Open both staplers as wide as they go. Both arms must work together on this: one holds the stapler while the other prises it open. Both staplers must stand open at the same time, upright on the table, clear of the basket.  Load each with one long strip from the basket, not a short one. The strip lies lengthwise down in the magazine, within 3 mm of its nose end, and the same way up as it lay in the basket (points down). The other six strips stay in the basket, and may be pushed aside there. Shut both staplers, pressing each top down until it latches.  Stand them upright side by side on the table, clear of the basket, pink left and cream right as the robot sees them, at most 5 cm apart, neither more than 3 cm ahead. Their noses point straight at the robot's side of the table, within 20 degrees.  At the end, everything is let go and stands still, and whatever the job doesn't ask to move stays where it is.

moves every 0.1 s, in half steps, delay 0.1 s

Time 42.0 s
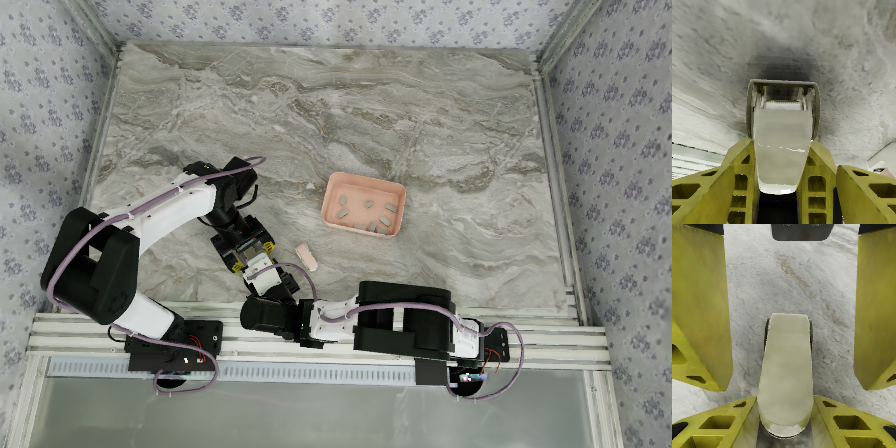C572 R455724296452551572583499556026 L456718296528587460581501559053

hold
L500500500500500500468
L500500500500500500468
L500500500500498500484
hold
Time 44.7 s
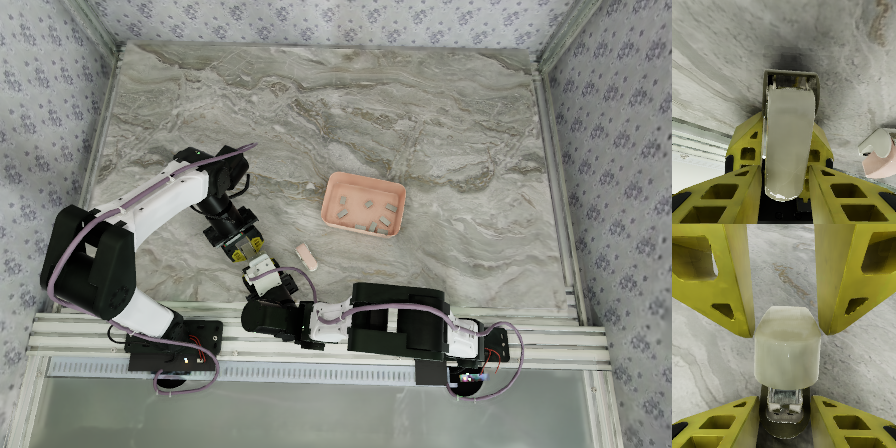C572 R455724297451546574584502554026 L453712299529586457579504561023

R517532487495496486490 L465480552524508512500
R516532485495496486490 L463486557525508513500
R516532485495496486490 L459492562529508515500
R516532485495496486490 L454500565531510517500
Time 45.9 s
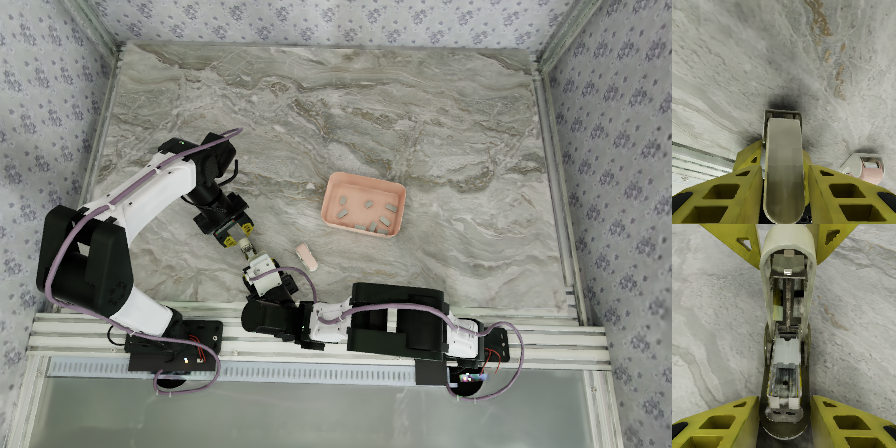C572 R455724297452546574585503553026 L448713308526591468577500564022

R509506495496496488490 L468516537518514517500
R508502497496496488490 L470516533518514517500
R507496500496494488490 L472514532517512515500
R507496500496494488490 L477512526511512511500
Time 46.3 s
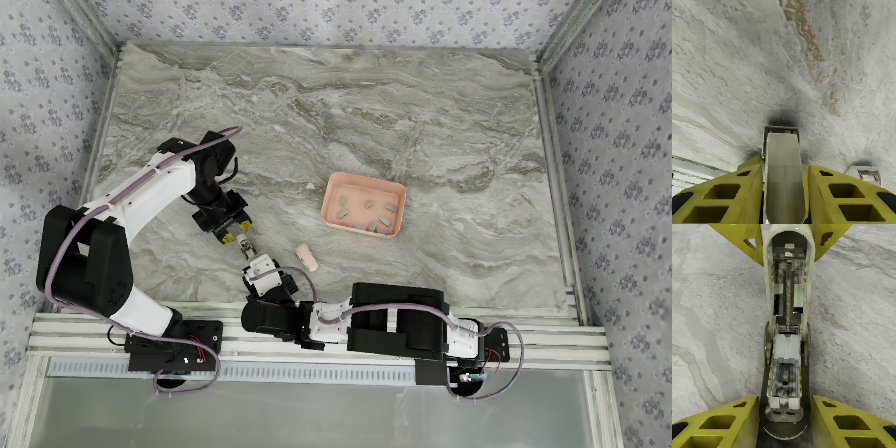C572 R455724297452546574585503553026 L446714310523593472577500563022

R507496500496494488490 L479510521510512510500
R505496496496494488490 L479508519509512508500
R505496496496494488490 L481506517507512510500
R505496496496494488490 L483504513506510508500
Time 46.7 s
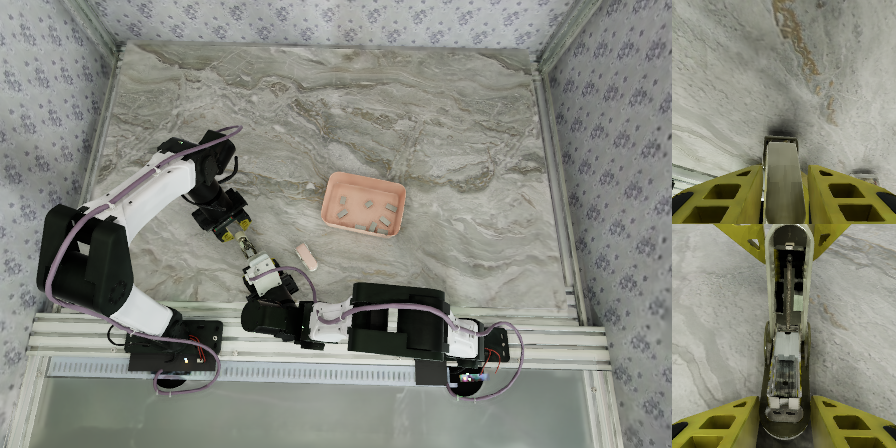C572 R455724297452547574585502553026 L445715312521594474579500562022

R506496498495494491490 L488500507502506506500
R503498498497496492490 L492496503
R500498497 L496494501
L499494498
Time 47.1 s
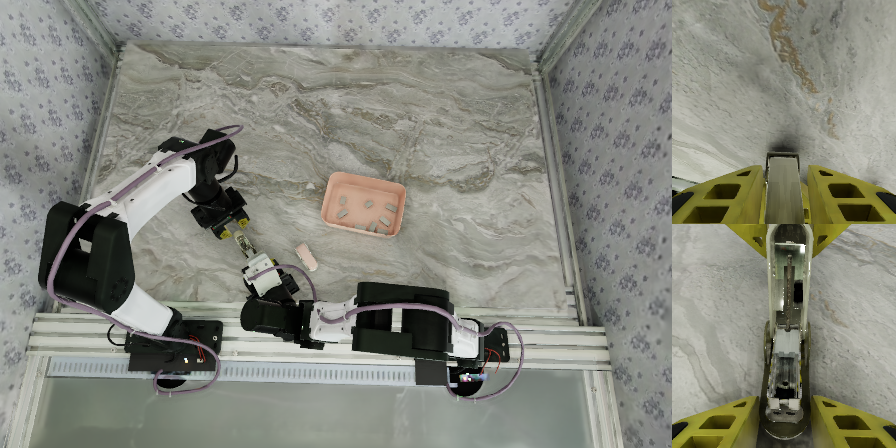C572 R455724296452550572583499555026 L444716314518595476581500559022

L499496496
L500496493
L500496493
L498498491
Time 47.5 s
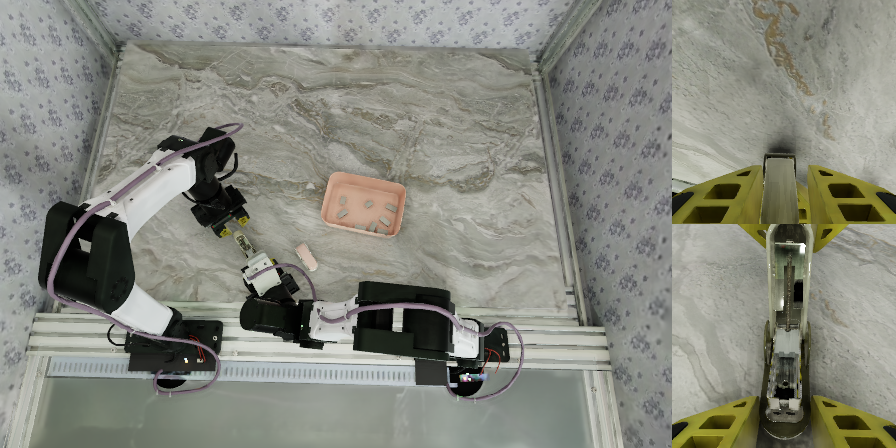C572 R455724296453551572583499555026 L444715314518595476581499559022

L498498491
L498498491
L500500493
L499500496
hold
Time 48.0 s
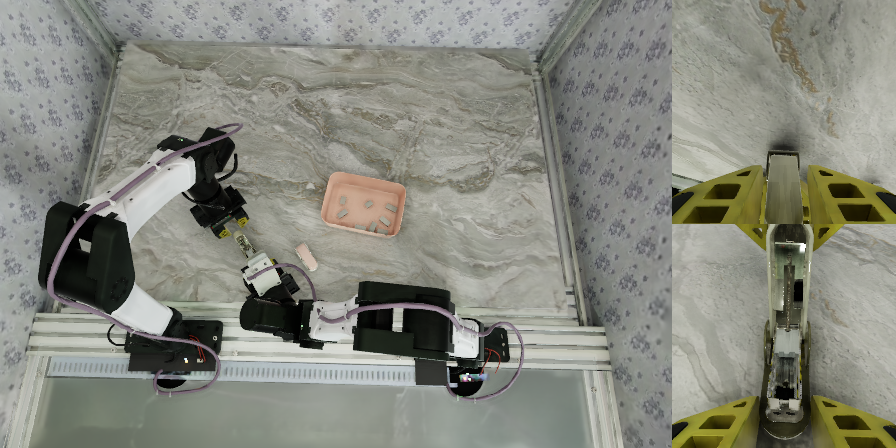C572 R455724296453551572583499555026 L444715313518595475581501559022

hold
hold
hold
L500500500500500500515
L500500500500500500515
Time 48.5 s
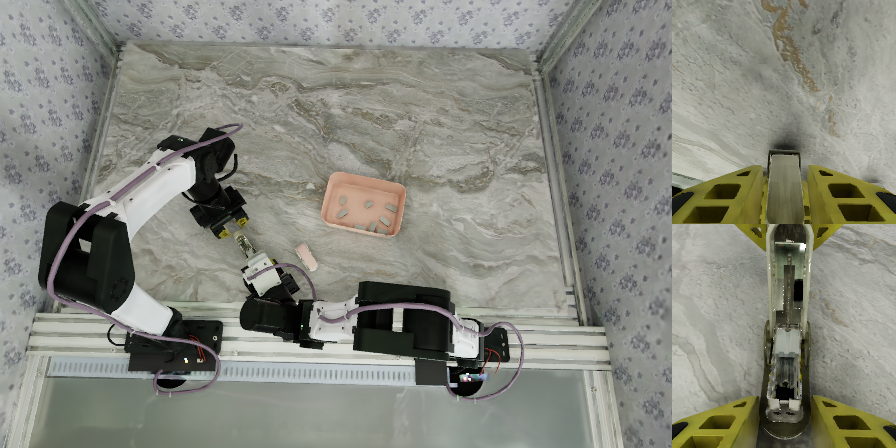C572 R455724296453551572583499555026 L444715313518595475581501559028

L500500500500500500508
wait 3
L507498492499504498500
L510496487498506497500
L512496483496508498500
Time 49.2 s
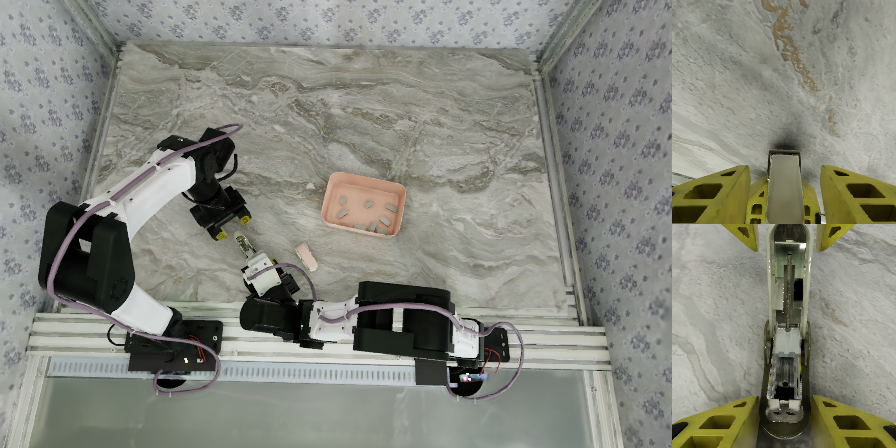C572 R455724296453551572583499555026 L443715313517595474581501559036

L512496483498508497500
L515494481496510495500
L517494479496510495500
L520492477495512494500
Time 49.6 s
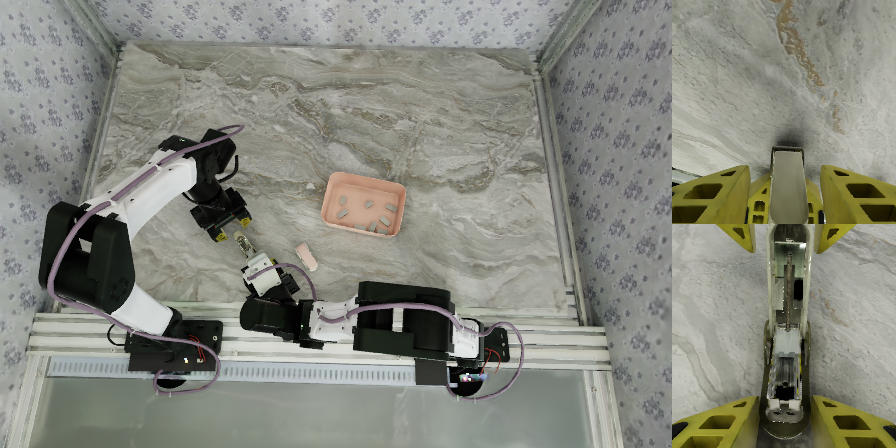C572 R455724296453551572583499555026 L444715312517595473581502558036

L522492476495514494500
L520492480497512492500
L518492484497510492500
L514494489498506491500
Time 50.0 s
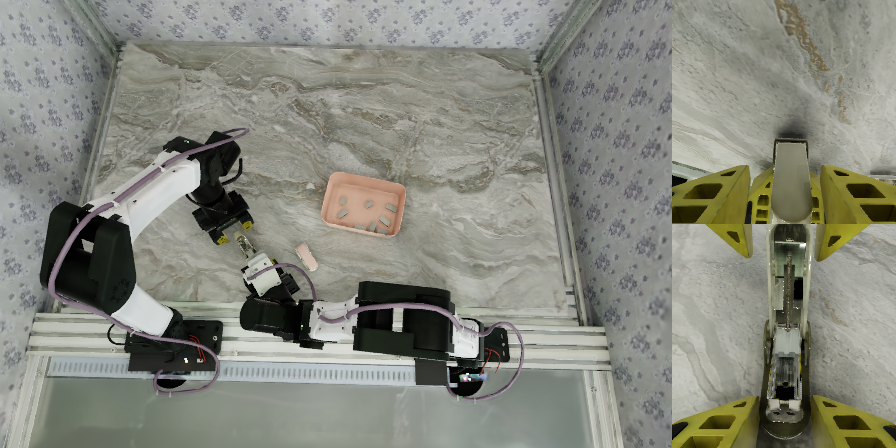C572 R455724296453551572583499555026 L445715310516594471583504556036

L514494489500506493500
L514494492500506493500
L513494490500506493500
L511494491500506493500
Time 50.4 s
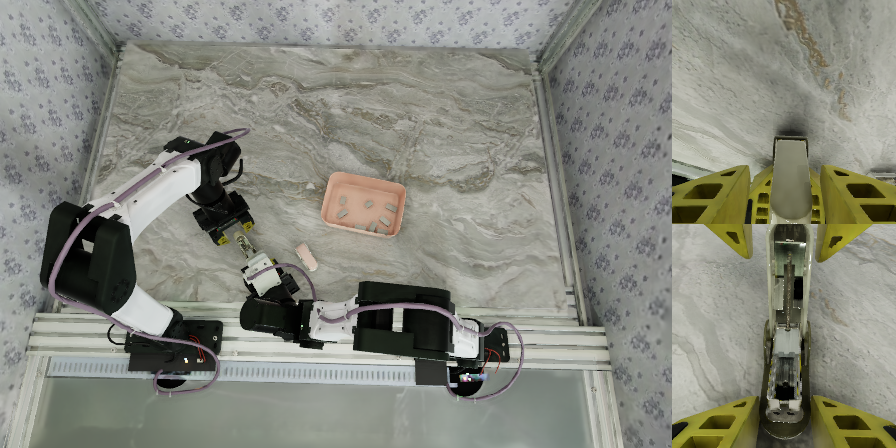C572 R455724296453551572583499555026 L446714309516594470584503555036

L508496494499504496500
L504496495
L502496496
hold
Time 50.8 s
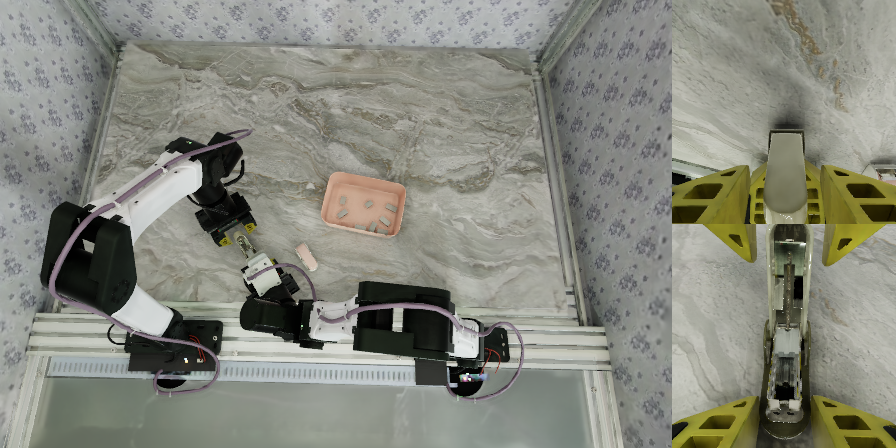C572 R455724296453551572583499555026 L447714309518593469585502553036

hold
hold
hold
hold
L500500500500500500484
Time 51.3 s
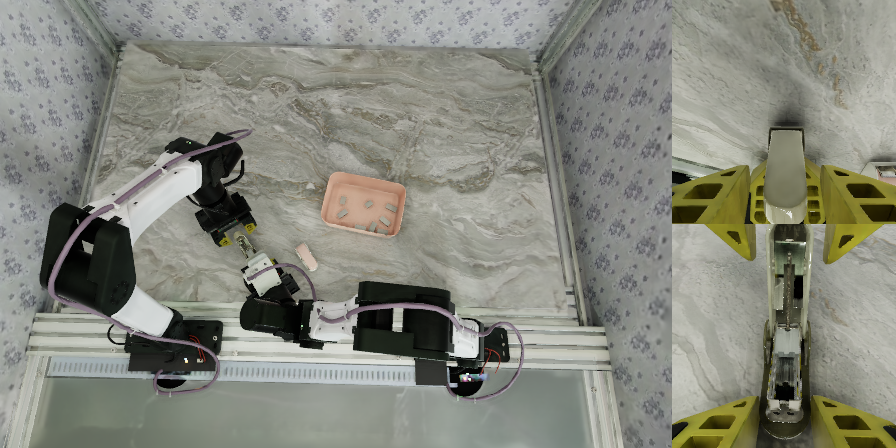C572 R455724296453551572583499555026 L447714309518593469585501553036

L498502501500500500484
L498502501500500500492
hold
hold
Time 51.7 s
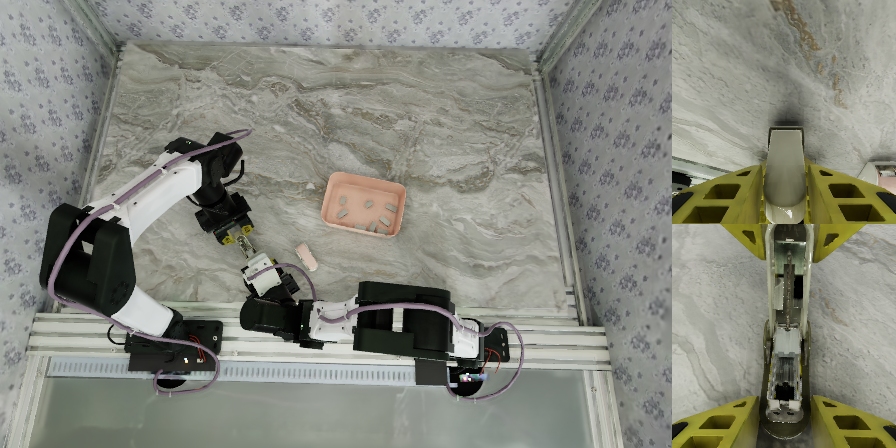C572 R455725296453551572583499555026 L447714309518593469585501553022

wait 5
R503510498 L496506505501500502500
R507520492 L493508510504500502500
R507520492 L489514516505500504500
R506520495 L487518520506500505500
R506520495 L487522523509500505500
R508520494 L485526527510500507500
R508514497 L487526525509500505500
R504508499 L488526524509500505500
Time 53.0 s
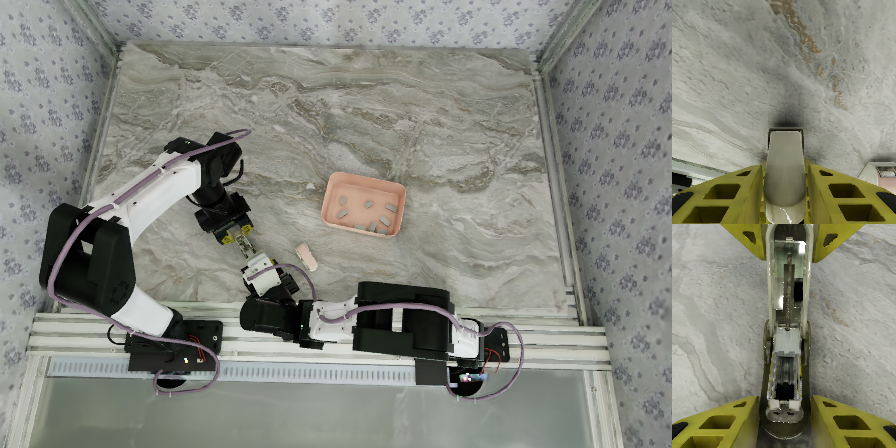C572 R455725296452550572583499555026 L446714309518594470585500553022

R503502500 L488526524509500505500
R502498503 L487528523508500507500
L487526523508500507500
L489526521508502507500
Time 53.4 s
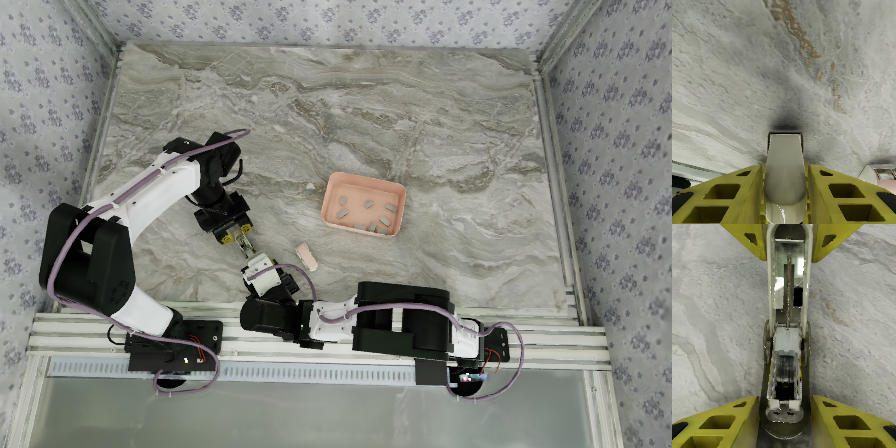C572 R455725296453550572583499555026 L446714309519594470585500553022

L489526521508502507500
L489526521508502507500
L489524521508502507500
L490524520508502507500
L494518515504500505500
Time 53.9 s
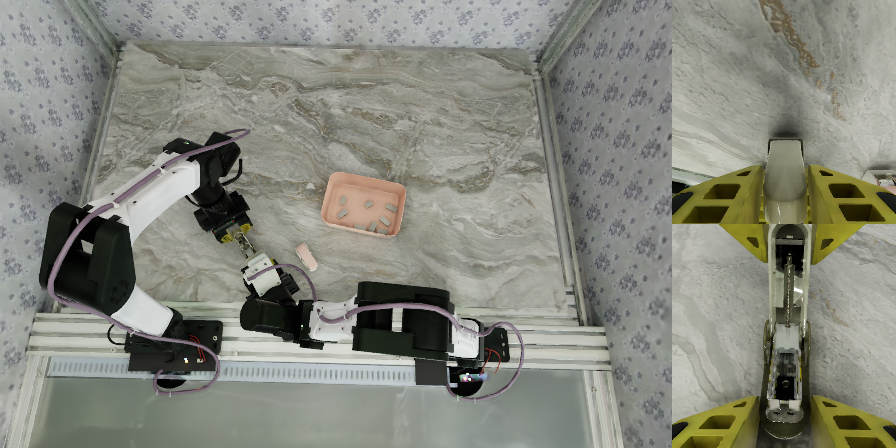C572 R455725296453550572583499555026 L445716311517595472585500553022

L497510510
L498504507
L498504507
L498504507
L498504507
L498502507
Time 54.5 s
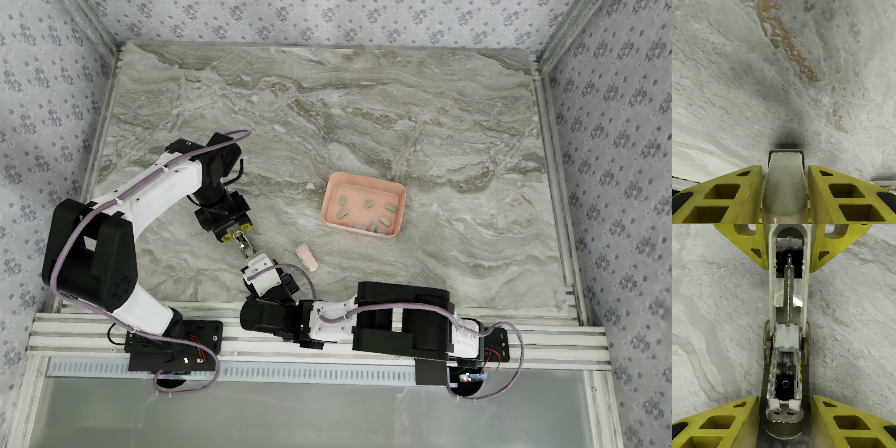C572 R455724296452550572583499555026 L445717311516595472585501552022

L499502506
L498500504
L498500504
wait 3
L500498503503500500530
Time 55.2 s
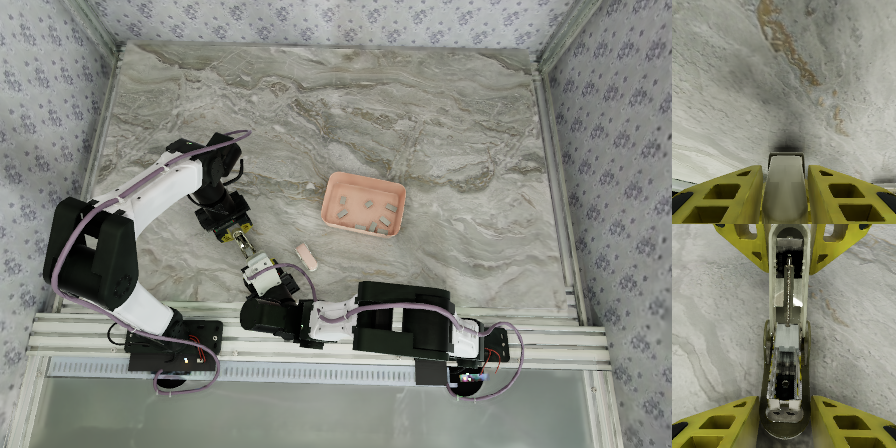C572 R455724296452551572583499556026 L445718311516595472585501553022

L500498503503500500530
L504494492499500498517
L508492484494500495500
L509492483494500495500
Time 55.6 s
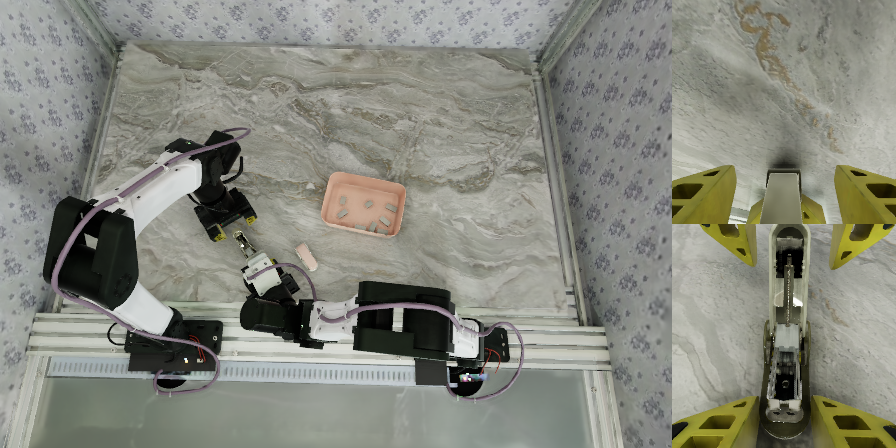C572 R455724296452551572583499556026 L444719314514596477585501553051

L508492481494500495500
R500498500500500500529 L508492484493500498500
R500498500500500500529 L506492485495500496500
R498496501501500502523 L505490486495500496500
R494496499 L504492489
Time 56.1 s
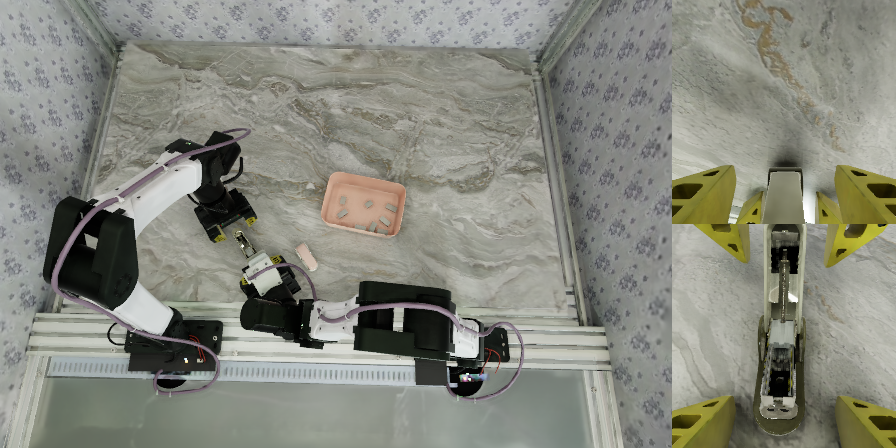C572 R456725296454552572583497555054 L444719313514596475585501553051

R493494500 L504492492
R494496499 L502494496
R494496499 L502482499
R494496499 L501470502
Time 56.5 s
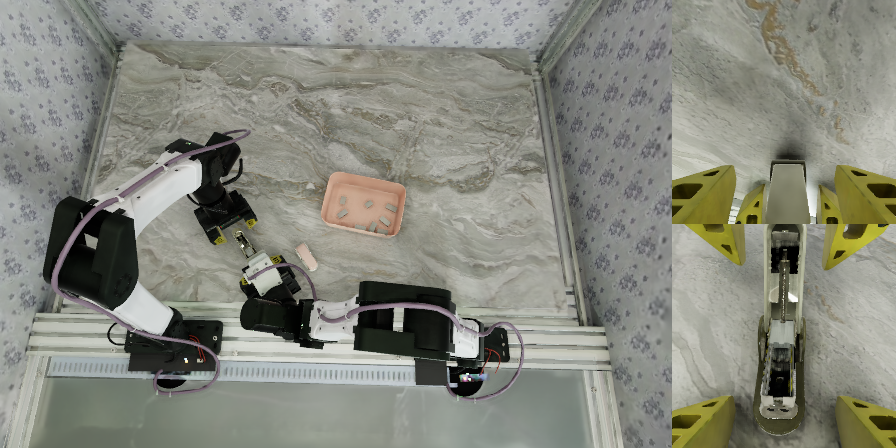C572 R456725296454552572583497555054 L444718312515595473585502553051

R500492493 L502444503
R506486485 L505424506
R518476468 L508414504
R529464452 L508416494
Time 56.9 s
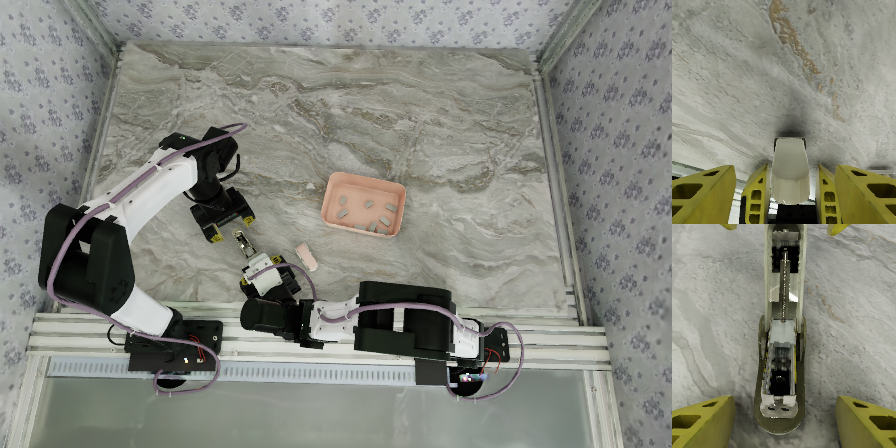C572 R457725295453552571583497556054 L444709312516595474585500553051

R530456454 L535444483497500500500
R527450466502508509500 L561470478
R526454485503512510500 L569486482494498499500
R543458484505516509500 L575500490495494496500
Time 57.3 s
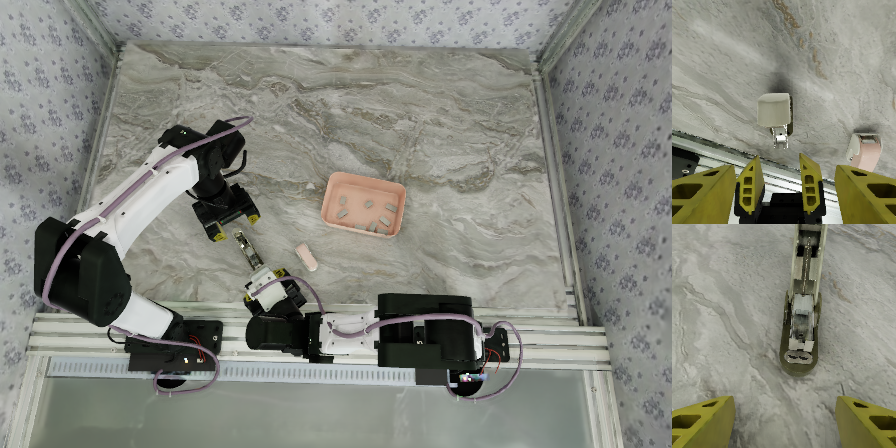C572 R460720286451554568580497560054 L452703308515595472587501550051

R559460478506516508500 L580510499495490496500
R571458471508518507500 L588522500495490496500
R555462483507518510500 L575522508498492497500
R564472504507518510500 L581522516501492494500
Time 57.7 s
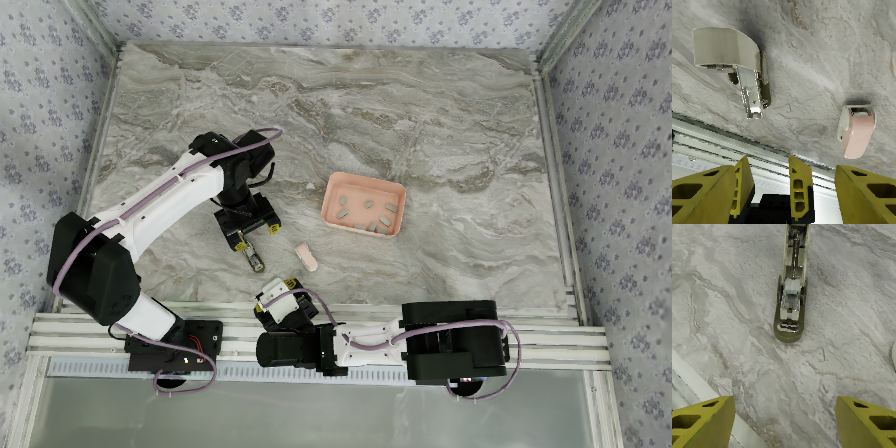C572 R467717280451555568580496560054 L462704303514593466586505550051

R576482520507518510500 L590522519504490492500
R588486523509516508500 L599524517504492492500
R564478521509516511500 L588522516504494492500
R546480530508514514500 L572524518501492489500
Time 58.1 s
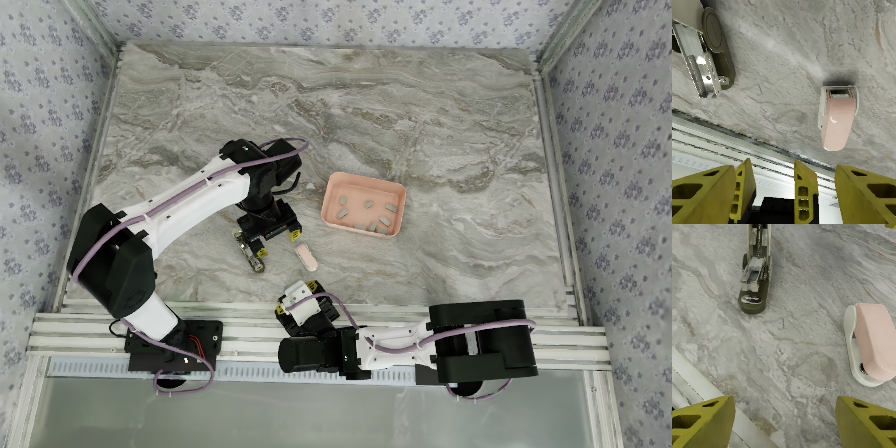C572 R480718281454556569581494558054 L472706301515592465586506551051

R535484536507512515500 L556528517501492489500
R533488540507510515500 L549530515499494488500
R521482537505508516500 L547530512499496488500
R508478529506506518500 L541530511498496491500
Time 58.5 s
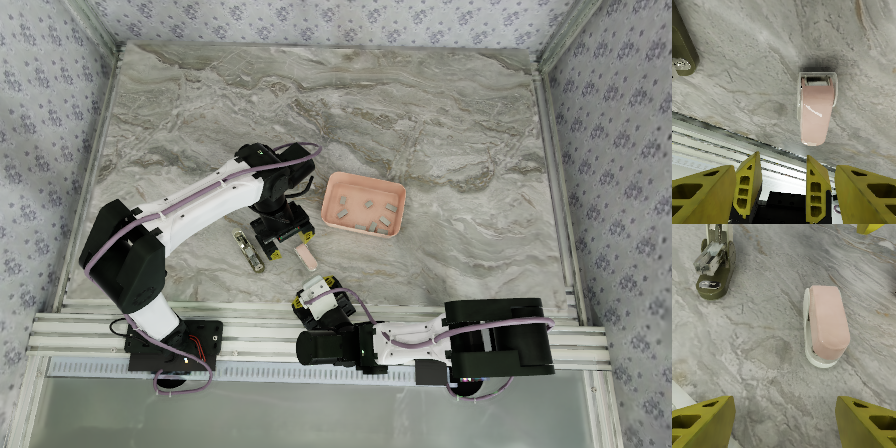C572 R487720285457556571583493556054 L477708300519591463585504553051

R501476522505504519500 L537528512501498492500
R500478520505504516500 L530528510500498493500
R500478520505504516500 L527530509500498493500
R499478521505504516500 L523532507498498494500
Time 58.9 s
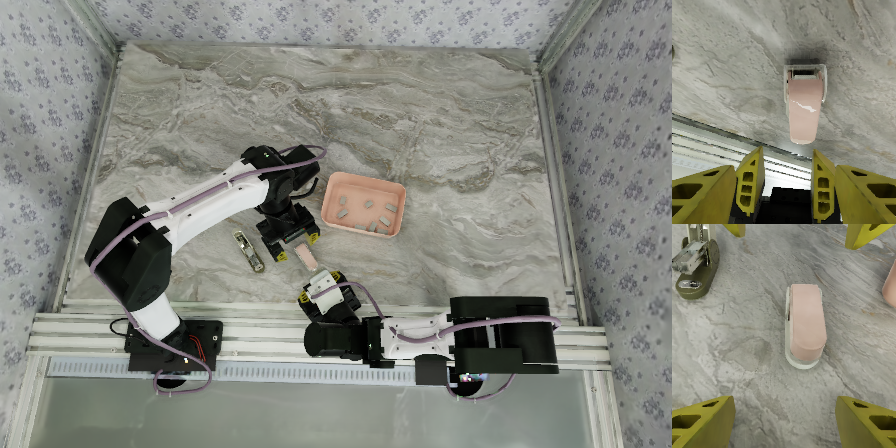C572 R489721286456555571583494556054 L479709300521590462584503554051

R501480522505504516500 L520534507498498494500
R500478520505504516500 L520532507498500494500
R495476514503504518500 L519528508
R490472510503504518500 L519524511
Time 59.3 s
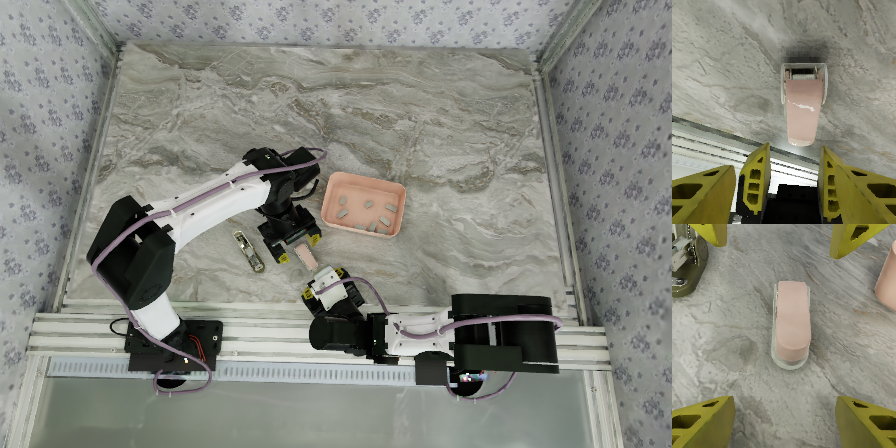C572 R491722288456556571582494556054 L480710299523589460584503554051

R490472510505504516500 L516524511
R491474512505506516500 L516524511
R493476510504506515500 L516524511
R495478509504506512500 L512520509
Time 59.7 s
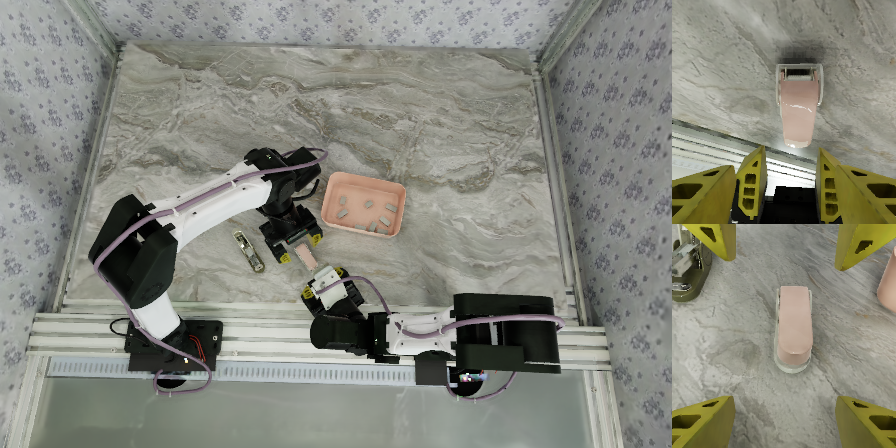C572 R490721288454554570582496556054 L481712300523589460584502554051

R496482508505506509500 L509512505
R500490507504506505500 L505504504
R502494506502504503500
R504498505
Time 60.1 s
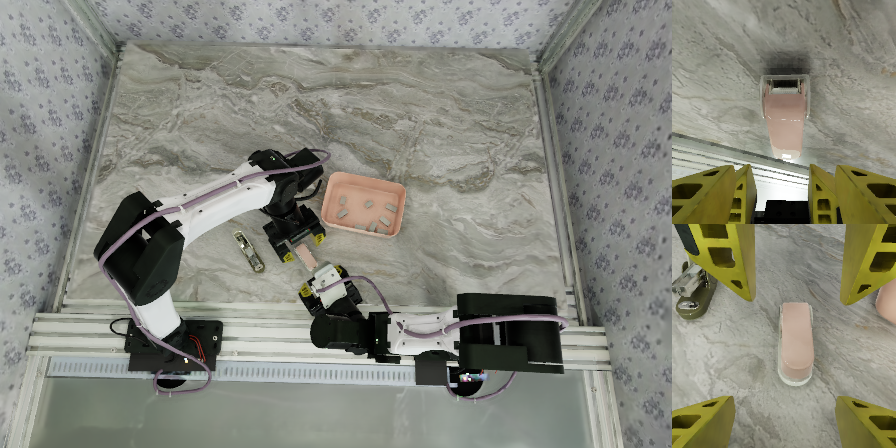C572 R489718289453551572583499555054 L482713300524589461584501554051

R502500503
hold
hold
hold
